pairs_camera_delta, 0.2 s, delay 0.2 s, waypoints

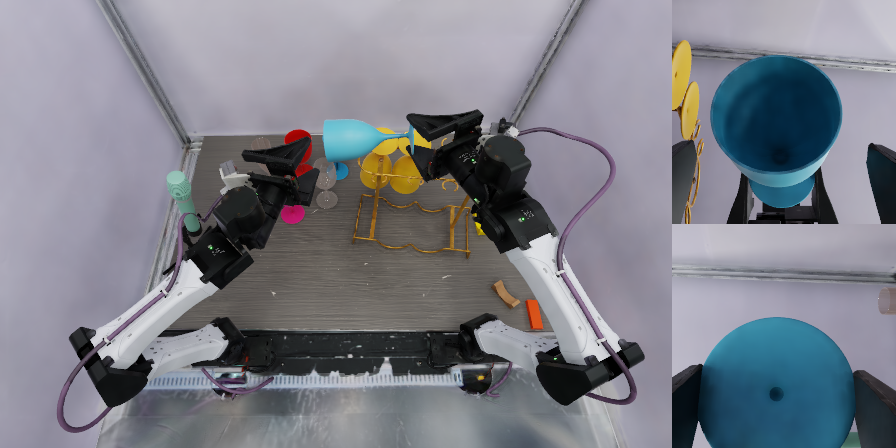R 152 -172 679, -39 -76 52, 15 51 85, 75. L -56 -126 684, 31 -84 44, -14 -50 -85, 87. Camera 973, -3 -49 -87

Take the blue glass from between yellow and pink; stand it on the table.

R: position x=+1 y=-2 z=-1 rotation rx=+0.1 ry=-0.1 rz=+0.4 grip=-13 | L: position x=+1 y=+1 z=+4 rotation rx=-0.5 ry=-0.9 rz=-0.1 grip=+1
